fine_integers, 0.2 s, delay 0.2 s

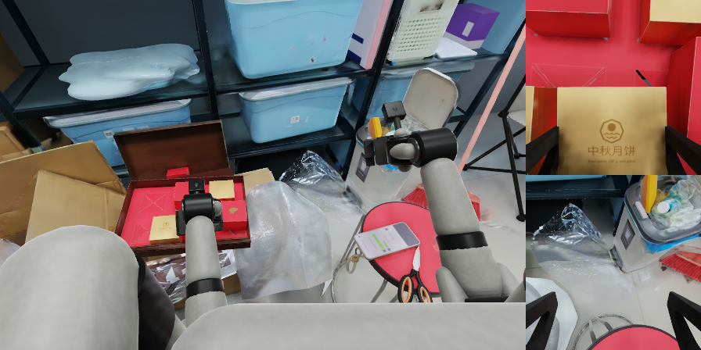R 600 -268 243, 75 -11 -65, 2 -98 19, 89. L 495 243 50, 45 17 -88, 19 -98 -9, 77. Base. Camera 64 58 697, 70 0 -72, 0 -100 -1
60031,-26818,24289,27045,1432,12263,8937,49483,24328,5018,-29141,-2540,-7164,7715,0,0,0

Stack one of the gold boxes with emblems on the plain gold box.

60044,-26803,24283,27046,1431,12264,8916,48640,23850,8911,-29307,-2726,-6848,7550,0,0,-1
